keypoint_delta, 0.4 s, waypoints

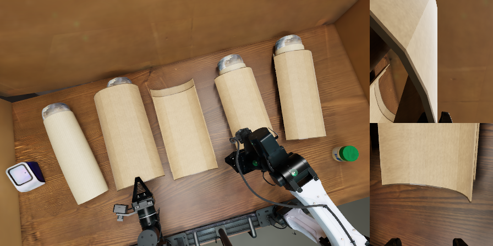R 158 798 3, -52 85 3, 83 50 23, 30. L -159 802 -71, -32 8 94, 7 -99 11, 2. Camera 1034, 0 99 16, 100 0 0

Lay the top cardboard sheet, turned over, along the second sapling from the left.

R499501500498498498505502500 L501525497500526498504517496
